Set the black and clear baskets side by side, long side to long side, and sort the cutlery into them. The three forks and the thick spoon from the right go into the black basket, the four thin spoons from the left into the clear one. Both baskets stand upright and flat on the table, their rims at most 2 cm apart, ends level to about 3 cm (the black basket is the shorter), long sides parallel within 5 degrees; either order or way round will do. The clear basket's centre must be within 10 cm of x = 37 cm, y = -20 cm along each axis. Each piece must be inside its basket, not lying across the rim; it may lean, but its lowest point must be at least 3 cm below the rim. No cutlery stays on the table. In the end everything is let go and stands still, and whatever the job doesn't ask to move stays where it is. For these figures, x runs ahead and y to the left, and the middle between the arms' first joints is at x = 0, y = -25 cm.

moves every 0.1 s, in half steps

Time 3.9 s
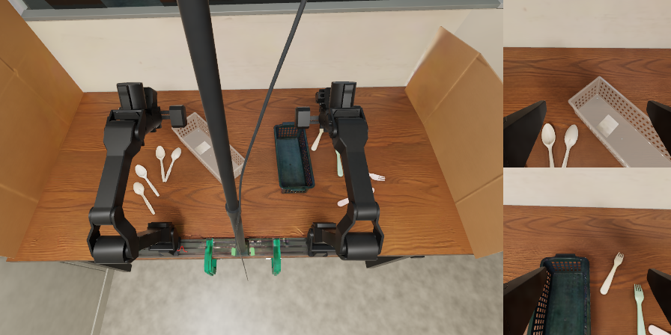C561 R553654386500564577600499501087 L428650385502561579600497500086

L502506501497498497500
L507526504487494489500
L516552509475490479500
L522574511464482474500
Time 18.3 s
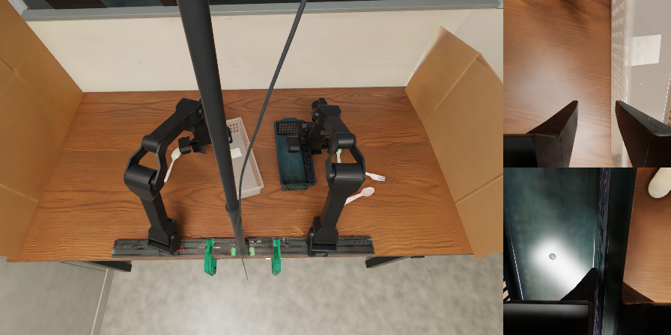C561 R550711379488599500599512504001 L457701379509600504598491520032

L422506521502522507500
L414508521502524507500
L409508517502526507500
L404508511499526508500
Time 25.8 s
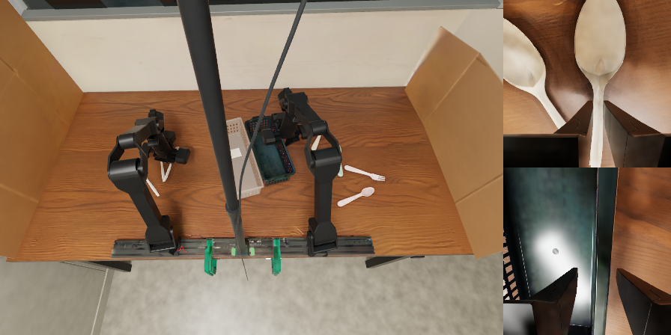C561 R528713392488599496596513526033 L414723380501600502598500483007

R508476502 L502472501500494500493
R510474503 L504472501500490500493
R510472503 L506470502500486500493
R510474503 L506472502500488500493
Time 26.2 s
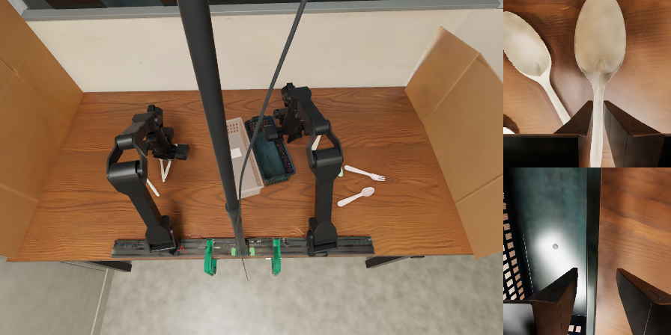C561 R530708393488599496596513526033 L414718380501600502599499488007

R511476506 L508472501500480500493
R511478504 L510472501501474498493
R513478506 L510474501501472498493
R508488502 L506486502500486500493
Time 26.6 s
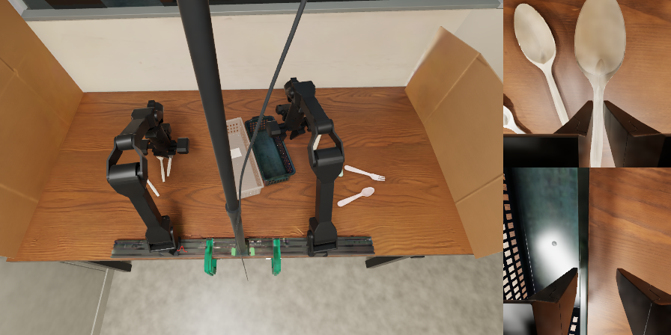C561 R532703394488599496596513526033 L416712380501600502600499506007

R502496501 L502494501
hold
hold
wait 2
R515502511501508498500
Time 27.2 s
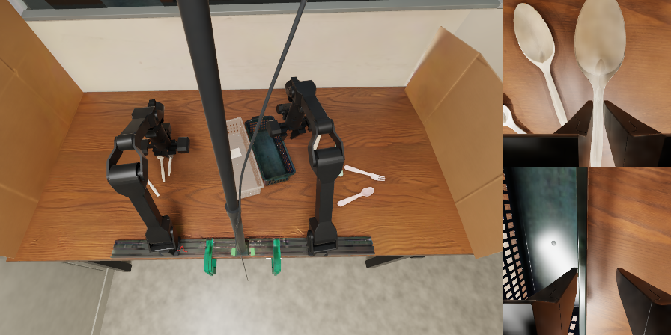C561 R532703394488599496596513526033 L416712380501600502600499506007

R556508541506532495500
R609514573511562491500
R651522586512584487500
R667522581514588488500
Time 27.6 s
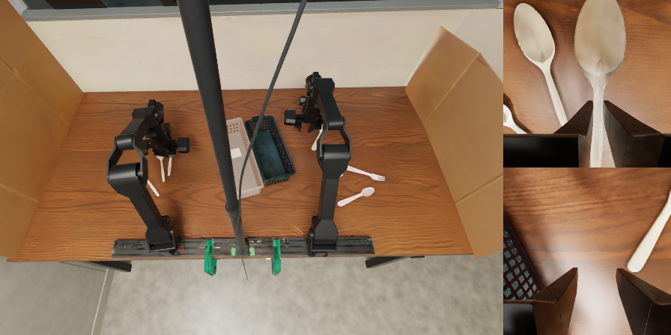C561 R555707408496600507598505483033 L416712380501600502600499506007

R653518559514576490500
R605512533508550494500
R544504514503520497500
R505500504
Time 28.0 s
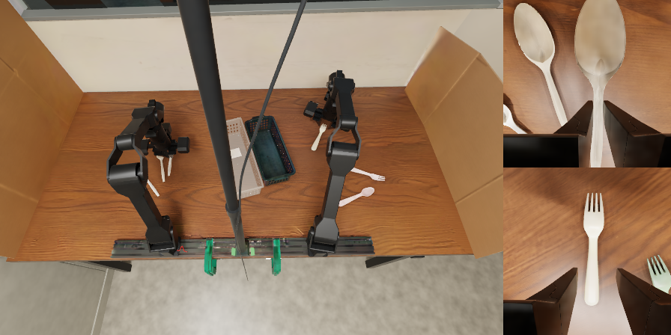C561 R573709414503599512589502455033 L416712380501600502600499506007

hold
hold
hold
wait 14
L506496506
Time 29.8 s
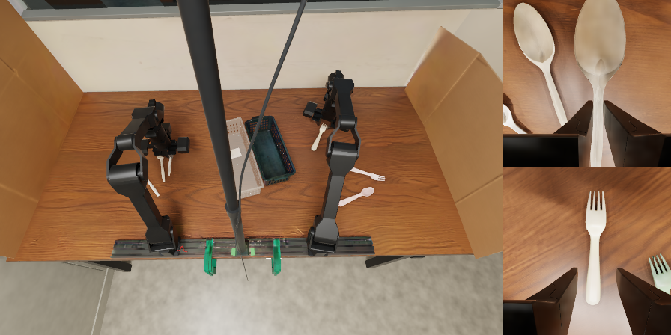C561 R572709414503599512590502455033 L417712380501600502600499506007

L527488521503496499493
L556478537503494499493
L584468546501492498493
L608460549501490498493
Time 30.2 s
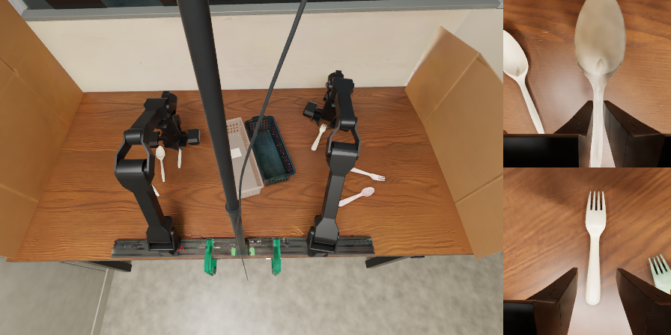C561 R572709414503599512590502455033 L429707387501600503600499510007

L628454545503488499493
L642454535503488499493
L651456519501488496493
L648460503499488496493
